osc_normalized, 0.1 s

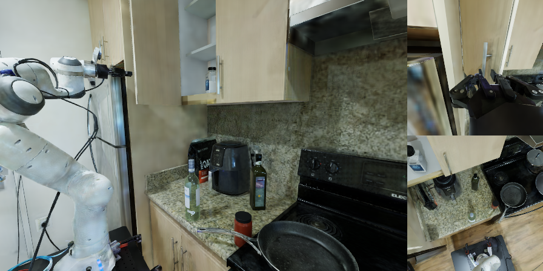R 286 362 760, 100 -10 -1, -10 -100 0, 32. Camera -39 -740 550, 61 78 -14, 79 -62 -2

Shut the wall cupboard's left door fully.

[0.054, -0.009, 0.002, 0.000, 0.000, 0.000, 0.28]
